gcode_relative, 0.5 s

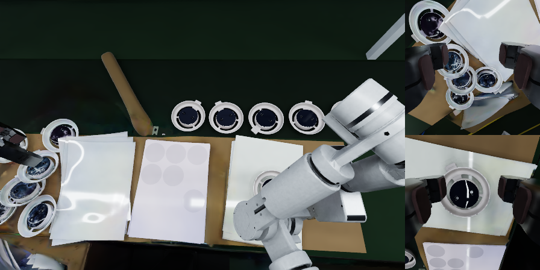R 345 -434 117, -2 0 -100, -100 0 2, 101. L 445 419 227, -7 -6 -100, -66 -75 9, 102. Camera 280 -169 825, 35 6 -93, 4 -100 -5

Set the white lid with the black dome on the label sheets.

T1 G91 G1 X20.1 Y-71.7 Z1.1 A-0.6 B-0.2 C0.3 S101.0
